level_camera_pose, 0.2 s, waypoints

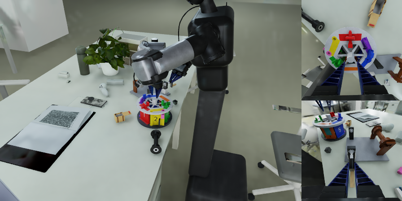R 143 754 1426, -63 49 -60, -69 -1 72, 18. L 20 676 1106, 0 100 0, -63 0 77, 41. Camera 834, 0 54 84, 100 0 0
R536689606437549440431499572018 L505669527500600500437500577041

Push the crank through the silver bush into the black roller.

R536689607437549441431499573002 L505669527500600500437500577042
